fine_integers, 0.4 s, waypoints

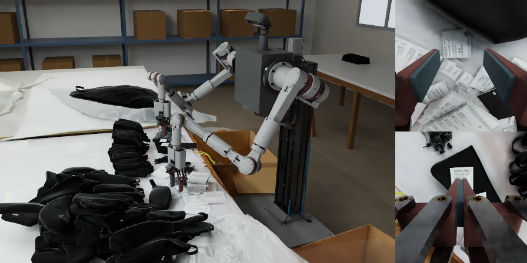R 412 -323 119, -5 -5 -100, 79 -61 0, 0. L 492 164 44, 1 -2 -100, 37 -93 2, 51. Camera 946 1676 884, -32 -88 -34, -94 34 0
41179,-32311,11945,27936,13736,-1006,0,49239,16419,4373,30669,5846,147,5054

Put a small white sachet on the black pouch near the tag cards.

41179,-32313,11945,27918,13749,-1013,0,49425,17112,1726,30705,6028,-100,4952
